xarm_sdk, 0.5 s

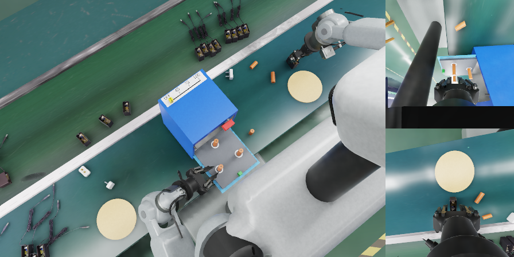R 369 -510 40, 18 -2 -98, 13 99 0, 45. L 174 77 162, 0 -77 -64, 100 0 1, 25. Camera 89 247 1242, 22 -18 -96, -58 -81 1
right.set_servo_cartesian([368.9, -509.7, 40.0, 179.9, 10.2, 172.4])
right.set_gripper_position(430)
left.set_servo_cartesian([173.7, 76.6, 161.6, 179.4, 49.9, 89.5])
left.set_gripper_position(236)

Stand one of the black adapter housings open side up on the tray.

right.set_servo_cartesian([369.9, -509.7, 26.5, 179.8, 10.2, 172.0])
right.set_gripper_position(142)
left.set_servo_cartesian([173.7, 76.6, 161.6, 179.3, 49.9, 89.4])
left.set_gripper_position(244)
